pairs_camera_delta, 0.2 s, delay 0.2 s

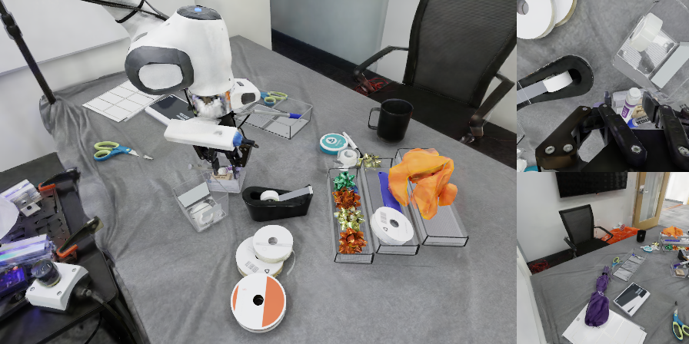R -73 -1 766, 7 74 67, -94 -18 30, 46. Camera 612, -7 -74 -67

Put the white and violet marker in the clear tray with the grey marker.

position x=-3 y=-1 z=-2 rotation rx=+0.0 ry=+0.1 rz=+0.0 grip=-1
